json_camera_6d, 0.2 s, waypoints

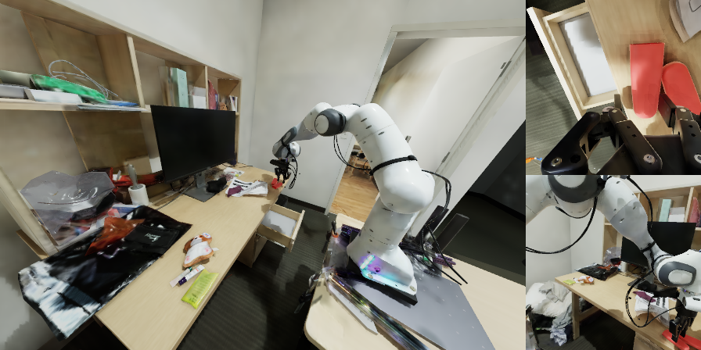R 142 47 1149, -11 91 40, -74 -34 58, 47. Camera 554, 12 -90 -42
{"arm": {"position": [0.142, 0.047, 1.149], "rotation": [-0.664, 0.232, -0.711, -0.740, -0.341, 0.579], "gripper": 0.047}}

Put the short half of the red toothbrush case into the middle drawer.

{"arm": {"position": [0.135, 0.062, 1.167], "rotation": [-0.683, 0.229, -0.694, -0.721, -0.363, 0.590], "gripper": 0.048}}
